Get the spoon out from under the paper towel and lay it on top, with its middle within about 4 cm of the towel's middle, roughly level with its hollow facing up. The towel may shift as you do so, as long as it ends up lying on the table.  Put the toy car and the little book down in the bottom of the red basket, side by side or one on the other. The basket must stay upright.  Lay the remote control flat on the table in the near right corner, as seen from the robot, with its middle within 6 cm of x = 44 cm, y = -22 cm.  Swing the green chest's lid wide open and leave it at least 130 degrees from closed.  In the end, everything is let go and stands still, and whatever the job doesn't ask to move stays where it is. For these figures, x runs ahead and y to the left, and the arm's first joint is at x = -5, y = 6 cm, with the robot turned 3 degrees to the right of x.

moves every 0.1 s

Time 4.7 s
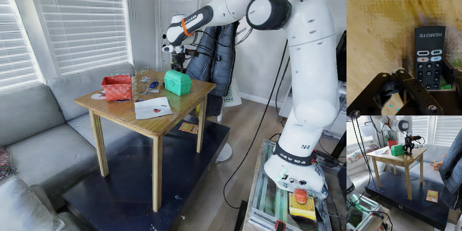C531 R505594504501600500547500412048e578498413

R502500493500500501460
R503499492500500501460
R503498492499500500461
R501488496499500500462
R499479500499500500462
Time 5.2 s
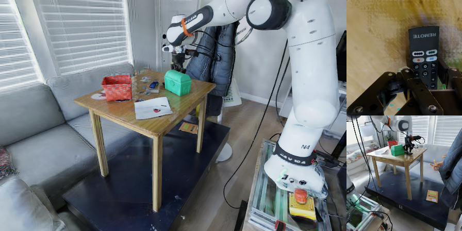C531 R504594504500600501547501412038e578497413

R503466499
R507456497
R511463494498509499490
R513474492498517499490
R516485491498530499490
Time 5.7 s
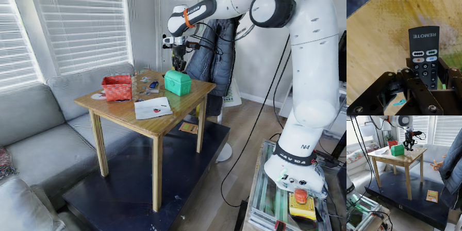C531 R505583506498600502539502408038e580496412

R518493490498539498490
R522496489497545498490
R524497487497548498490
R526496485498550498490
R526495483498550499490
